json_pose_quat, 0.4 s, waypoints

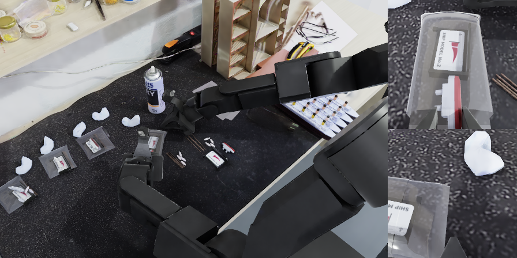R 574 138 19, 56 57 -61, 72 -70 0, 0. L 504 256 31, 52 -58 -63, -74 -67 0, 18. Camera -66 626 920, 48 -45 -75, -69 -72 0
{"right": {"position": [0.574, 0.138, 0.019], "rotation": [0.172, -0.825, -0.350, -0.409], "gripper": 0.000}, "left": {"position": [0.504, 0.256, 0.031], "rotation": [0.174, 0.823, -0.368, 0.396], "gripper": 0.018}}

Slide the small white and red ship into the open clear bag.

{"right": {"position": [0.573, 0.141, 0.020], "rotation": [0.175, -0.823, -0.352, -0.410]}, "left": {"position": [0.491, 0.278, 0.022], "rotation": [0.189, 0.807, -0.364, 0.425]}}
